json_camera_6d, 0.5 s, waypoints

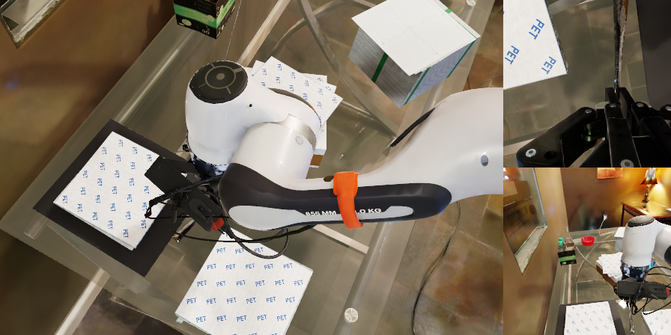R -65 58 816, -8 47 88, -75 -61 26, 8. Camera 801, 6 -45 -89
{"arm": {"position": [-0.065, 0.058, 0.816], "rotation": [-0.658, 0.638, -0.401, -0.749, -0.611, 0.257], "gripper": 0.008}}

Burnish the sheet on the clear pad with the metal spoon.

{"arm": {"position": [-0.174, 0.023, 0.752], "rotation": [-0.492, 0.533, -0.688, -0.839, -0.502, 0.211], "gripper": 0.000}}
